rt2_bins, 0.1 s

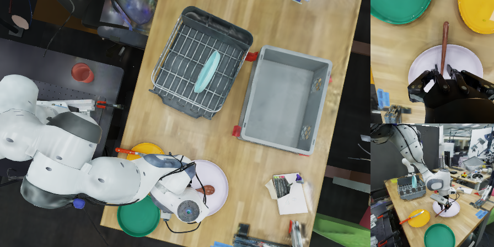R 587 -145 20, 0 0 -100, -21 98 0, 35. Camera 523 59 1207, -1 6 -100, 97 24 0

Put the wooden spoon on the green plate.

0 128 128 128 128 128 128 163
